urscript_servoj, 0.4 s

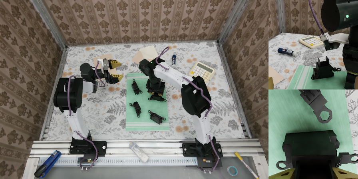R joints 39 121 102 -78 3 54, 299 -73 73, -7 -12 -99, -26 -96 14, 31. L joints -1 113 49 74 78 -13, 390 135 179, 19 -98 4, -98 -19 4, 77. Camera -146 -2 943, 47 6 -88, 3 -100 -5
servoj([0.6756, 2.1148, 1.7728, -1.3584, 0.0497, 0.9502]) # right
rq_move(172) # right
servoj([-0.0121, 1.9689, 0.8545, 1.2993, 1.3555, -0.2239]) # left
rq_move(48) # left

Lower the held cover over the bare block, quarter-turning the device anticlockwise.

servoj([0.6880, 2.0740, 1.7227, -1.3387, 0.0725, 0.7562]) # right
rq_move(255) # right
rq_move(45) # left
